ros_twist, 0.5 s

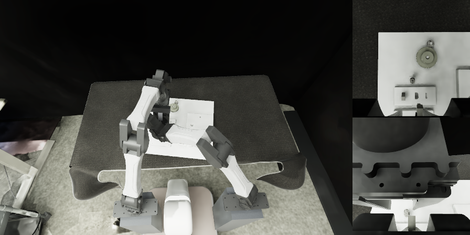R 430 104 85, 91 -15 -38, -17 -99 0, 9. L 460 114 127, 38 -7 -92, -17 -99 1, 33. Camera -164 48 996, 55 -1 -84, -5 -100 -3

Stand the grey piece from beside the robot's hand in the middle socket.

right_twist: {linear: {x: 0.000, y: 0.000, z: 0.000}, angular: {x: 0.00, y: 0.00, z: 0.00}}
right_gripper: {position: 0.000}
left_twist: {linear: {x: -0.006, y: -0.018, z: -0.002}, angular: {x: 0.00, y: 0.00, z: 0.00}}
left_gripper: {position: 0.033}
